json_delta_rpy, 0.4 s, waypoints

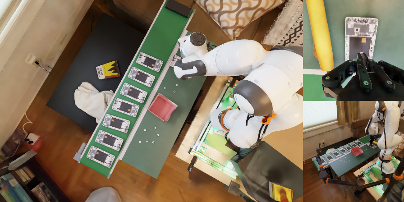R 384 -178 327, 0 1 -100, -12 99 1, 10. Camera 374 217 1407, 5 -8 -100, -85 -52 0

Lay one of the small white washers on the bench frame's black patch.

{"arm": {"position": {"x": -0.3, "y": -3.8, "z": -13.8}, "rotation": {"roll": -0.2, "pitch": -0.4, "yaw": 0.8}, "grip": 0.00}}
